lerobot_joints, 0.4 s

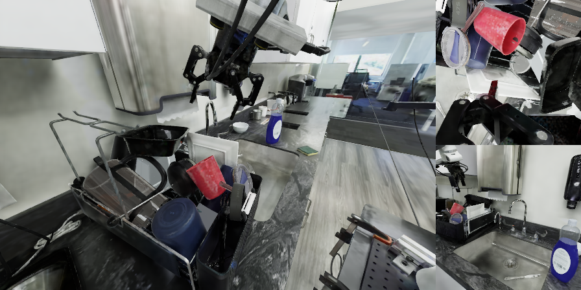R joints 1 -17 24 -130 13 137 63, 504 251 351, 34 20 -92, 66 64 38, 84. Camera 242 457 438, 68 -57 -46, -65 -76 -2
{"j1.pos": 0.7, "j2.pos": -17.0, "j3.pos": 23.7, "j4.pos": -130.2, "j5.pos": 13.4, "j6.pos": 136.9, "j7.pos": 62.6, "grip.pos": 100}

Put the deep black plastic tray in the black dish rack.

{"j1.pos": 1.2, "j2.pos": -17.4, "j3.pos": 23.2, "j4.pos": -130.5, "j5.pos": 13.3, "j6.pos": 136.8, "j7.pos": 62.8, "grip.pos": 100}
